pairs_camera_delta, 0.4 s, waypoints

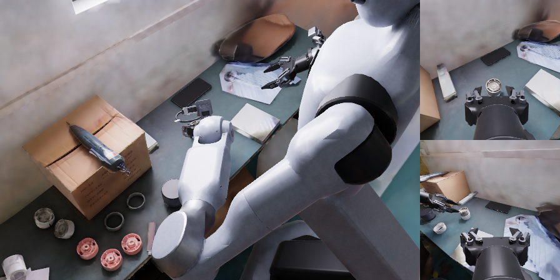R 184 -206 1315, -80 29 52, 18 -72 67, 90. L -40 -45 1264, -16 -11 98, 97 -19 14, 69. Camera 1018, 0 -68 -74

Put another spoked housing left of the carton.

L: position x=-4 y=+2 z=+34 rotation rx=+0.0 ry=-0.1 rz=+0.0 grip=+1
